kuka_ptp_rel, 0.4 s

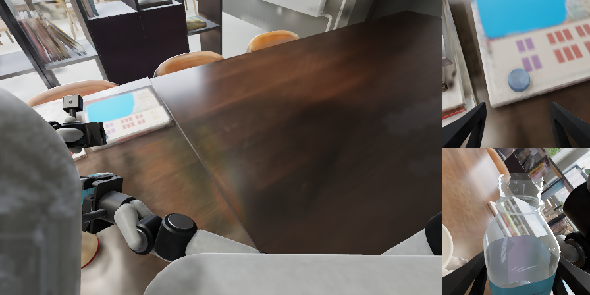R joints 4 -5 -74 -96 -55 10 -9, 311 372 155, 34 94 -6, 62 -17 77, 56. L joints -56 63 -78 -71 97 1 9, 560 468 88, 73 18 -65, 23 -97 -1, 60. Torso joints 570. Base. Camera 64 60 552, 69 1 -72, 1 -100 0

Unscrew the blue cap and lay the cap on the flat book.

R: PTP_REL {A1 -6.97, A2 -0.51, A3 -3.82, A4 2.83, A5 -11.51, A6 1.56, A7 1.72}
R: GRIP(15.0)
L: PTP_REL {A1 -0.89, A2 -0.64, A3 -0.89, A4 0.81, A5 0.52, A6 -0.21, A7 -0.54}
L: GRIP(60.9)
